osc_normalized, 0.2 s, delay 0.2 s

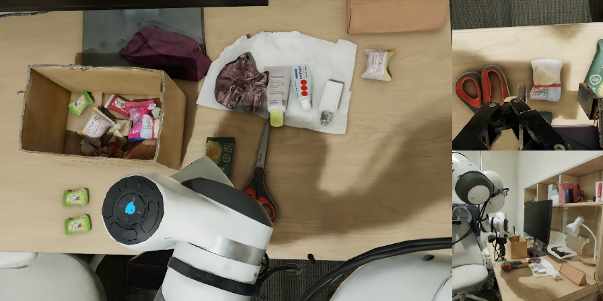R 518 292 62, 0 0 -100, 21 98 0, 60. Camera 469 132 868, 19 12 -97, -14 -98 -15

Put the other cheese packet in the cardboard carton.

[0.011, 0.010, -0.052, 0.003, -0.003, 0.000, -0.38]
